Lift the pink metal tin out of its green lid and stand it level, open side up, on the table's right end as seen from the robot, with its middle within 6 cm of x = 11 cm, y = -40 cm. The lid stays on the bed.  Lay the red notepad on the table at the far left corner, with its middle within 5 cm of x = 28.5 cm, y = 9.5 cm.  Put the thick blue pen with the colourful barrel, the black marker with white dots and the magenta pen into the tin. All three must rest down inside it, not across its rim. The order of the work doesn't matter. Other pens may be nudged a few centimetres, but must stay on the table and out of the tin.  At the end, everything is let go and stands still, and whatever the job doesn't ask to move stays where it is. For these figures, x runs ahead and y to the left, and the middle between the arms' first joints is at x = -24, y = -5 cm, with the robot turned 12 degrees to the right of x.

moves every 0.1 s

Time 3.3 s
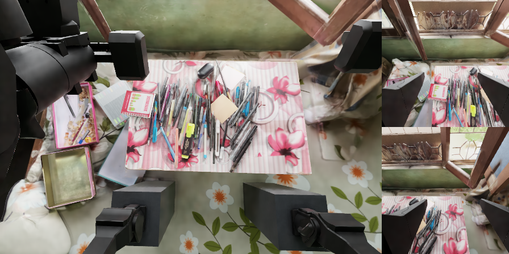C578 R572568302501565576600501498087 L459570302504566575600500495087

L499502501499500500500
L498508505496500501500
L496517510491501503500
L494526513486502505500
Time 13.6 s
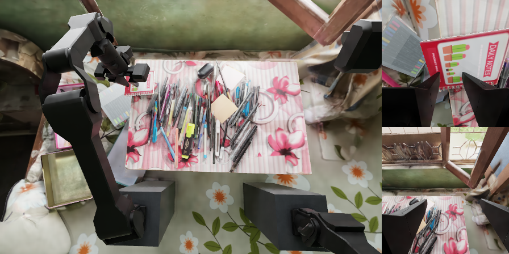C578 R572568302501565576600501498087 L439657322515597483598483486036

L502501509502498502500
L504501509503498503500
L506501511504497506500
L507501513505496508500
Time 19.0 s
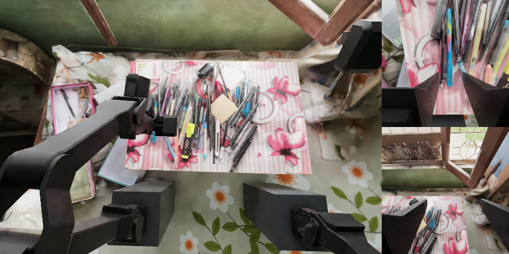C578 R572568302501565576600501498087 L462648279500600510600500495036

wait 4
L500504503501500500480
L500506507501500500480
L500507509500499500492
L501506509500499500509
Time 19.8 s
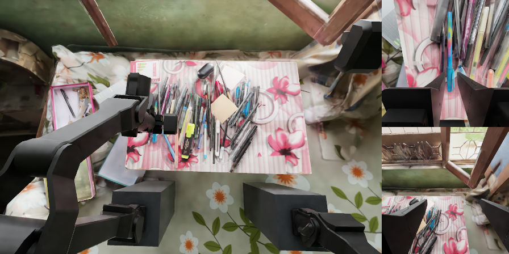C578 R572568302501565576600501498087 L462650281500599510600500496016

L500506508
L501505507
L500503504
L500504502
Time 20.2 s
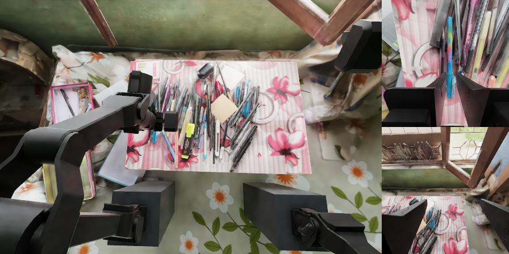C578 R572568302501565576600501498087 L462652283500599510600500496015

L500505502
L500506501
L501505502
L500505501
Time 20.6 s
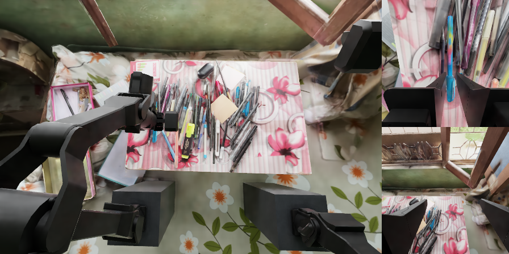C578 R572568302501565576600501498087 L462654284500599510600500496015

L500505501
L500504502
L500504501
L500504501
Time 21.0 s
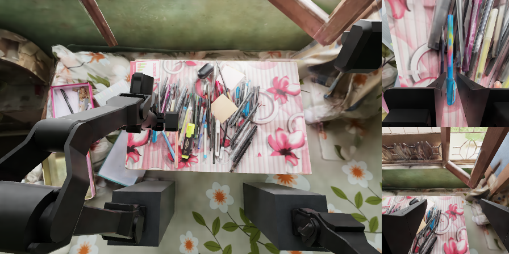C578 R572568302501565576600501498087 L462656284500599510600500496015

L500505501
L500505501
L500505502
L500505501
